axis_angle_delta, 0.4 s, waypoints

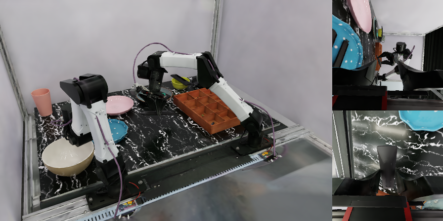R 320 17 90, -37 42 -83, 92 26 -28, 44. L 350 244 151, 73 -68 -1, 2 1 100, 67. Camera -633 421 705, 78 -37 -51, -44 -90 0

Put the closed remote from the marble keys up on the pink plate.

right position: 0.4 0.7 3.0; rotation: 0.41 0.65 -0.64 23.9; gripper: 2.8
left position: 0.0 0.0 0.0; rotation: 0.33 -0.94 0.02 0.1; gripper: 6.7
